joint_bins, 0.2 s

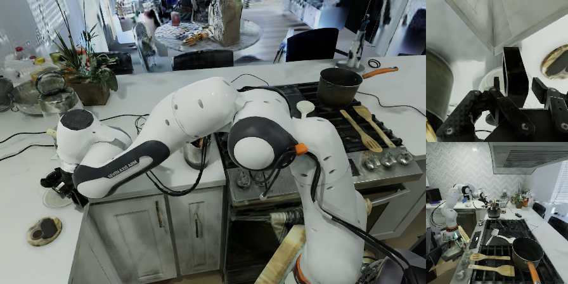R joints 13 25 13 -98 -15 147 20, 703 304 88, 39 12 -91, -23 97 3, 54. Camera 0 452 769, 49 -58 -65, -77 -64 0

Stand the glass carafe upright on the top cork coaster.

128 128 128 129 128 127 129 156
